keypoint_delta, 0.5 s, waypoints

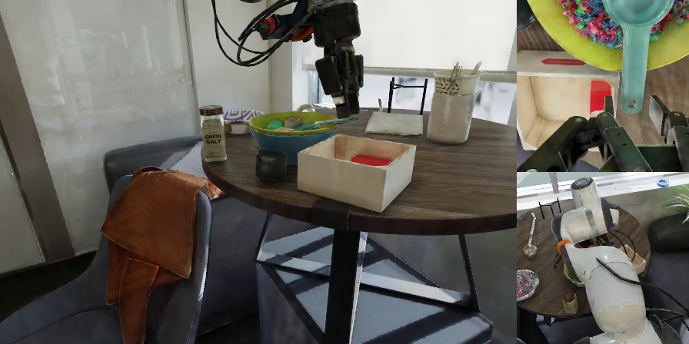R 152 111 553, 16 97 -16, 61 3 79, 40. Camera 215, -2 37 93, 100 5 0

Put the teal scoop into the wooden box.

R500518500508501508504497500
